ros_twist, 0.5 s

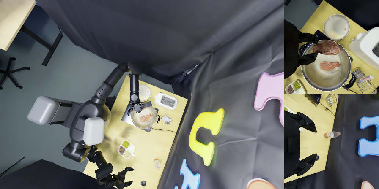R 483 -354 235, 78 18 -60, 24 -97 3, 92. L 282 235 169, 1 1 -100, 63 -78 0, 38. Camera 337 202 1446, -6 14 -99, 93 38 0

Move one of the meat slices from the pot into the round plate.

right_twist: {linear: {x: 0.000, y: 0.000, z: 0.000}, angular: {x: 0.00, y: 0.00, z: 0.00}}
right_gripper: {position: 0.092}
left_twist: {linear: {x: -0.050, y: 0.106, z: 0.013}, angular: {x: 0.01, y: -0.01, z: -0.05}}
left_gripper: {position: 0.000}
